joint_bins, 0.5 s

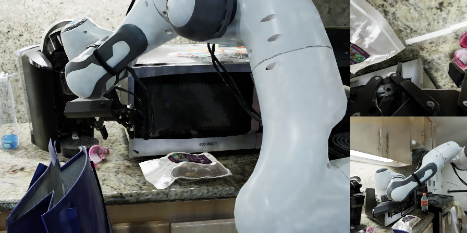R joints 4 31 16 -90 -37 124 72, 716 131 105, 23 -33 -91, 58 80 -14, 74. Camera -431 351 536, 90 -30 -31, -31 -95 1

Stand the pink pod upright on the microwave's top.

136 153 128 163 131 127 141 217
